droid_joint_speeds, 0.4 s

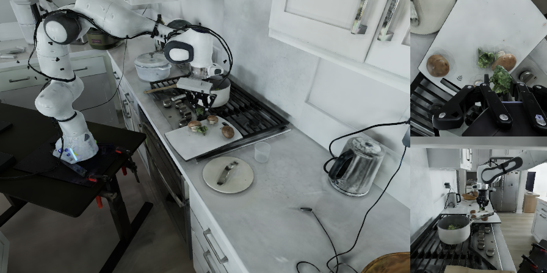R joints 11 11 4 -104 -1 115 -72, 587 155 151, -1 0 -100, -100 6 1, 31. Camera 905 -755 744, -25 76 -61, 95 31 0

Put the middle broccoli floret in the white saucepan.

[0.20, 0.07, 0.03, 0.22, -0.01, -0.21, 0.92, 1.00]
